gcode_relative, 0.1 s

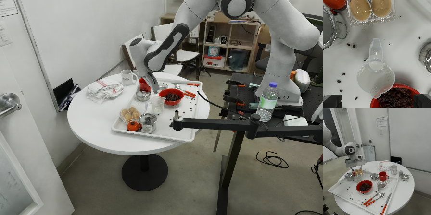R 622 112 177, -21 -18 -96, 66 -75 0, 78. Camera 260 1083 770, 25 -78 -58, -95 -30 0

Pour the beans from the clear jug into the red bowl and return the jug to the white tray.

G91 G1 X0.5 Y0.0 Z-0.2 A0.0 B0.0 C0.0 S78.0
